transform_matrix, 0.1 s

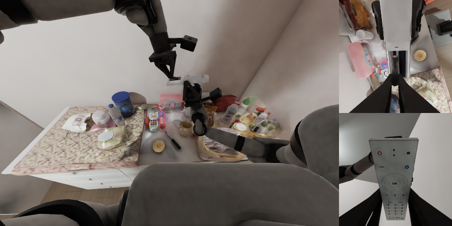R 421 -9 415, 6 43 90, 96 -26 6, 37. L 442 57 429, 3 -29 -96, -95 30 -13, 9. Base. Camera 65 60 604, 70 0 -72, 0 -100 1
right matrix: -0.257 0.965 0.057 0.421 -0.864 -0.255 0.434 -0.009 0.433 0.063 0.899 0.415; gripper: 0.037
left matrix: -0.322 -0.946 0.035 0.442 -0.908 0.298 -0.293 0.057 0.267 -0.126 -0.955 0.429; gripper: 0.009
base: 0.000 0.000 0.000

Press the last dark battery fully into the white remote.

right matrix: -0.254 0.966 0.056 0.419 -0.866 -0.252 0.431 -0.008 0.430 0.061 0.901 0.417; gripper: 0.000
left matrix: -0.318 -0.948 0.024 0.442 -0.898 0.293 -0.328 0.060 0.304 -0.126 -0.944 0.432; gripper: 0.005
